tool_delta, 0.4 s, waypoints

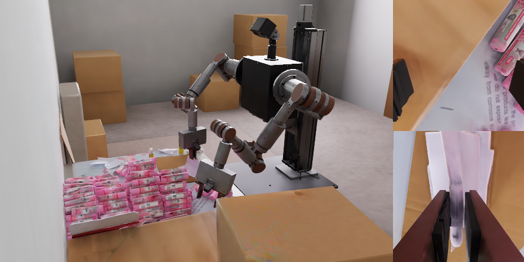R -19 774 1740, 0 100 0, -81 0 -59, 9. L 45 756 1272, -28 96 -8, -82 -19 54, 72. Camera 869, 0 34 94, 100 0 0

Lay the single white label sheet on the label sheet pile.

R499466552501499502491
